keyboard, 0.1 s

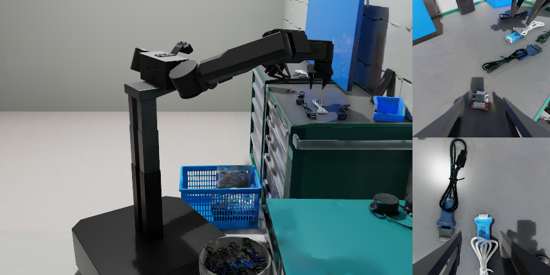R 479 433 1827, 1 94 34, 100 1 -6, 46. L 383 437 2043, 63 51 -58, -67 -1 -74, 47. Base. Camera 509, 0 34 94, 100 0 0

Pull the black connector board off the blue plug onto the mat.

R> d1 r1 w1 z2 L> r2 w5
